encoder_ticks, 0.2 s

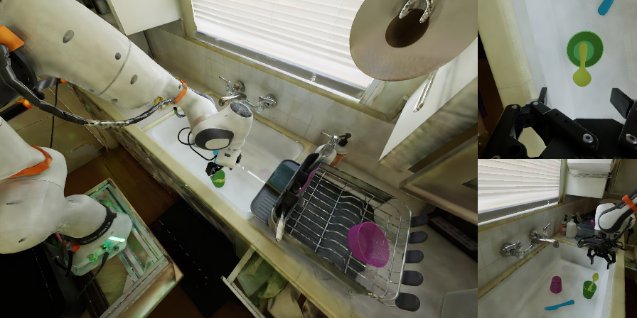R joints -24 13 3 -132 6 133 76, 438 -152 195, -18 17 -97, 96 -20 -21, 88. Camera 198 -474 837, 44 40 -81, 67 -74 0
1769,2195,2083,543,2116,3561,2917,88

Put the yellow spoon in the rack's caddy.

1765,2233,2082,560,2132,3585,2925,88
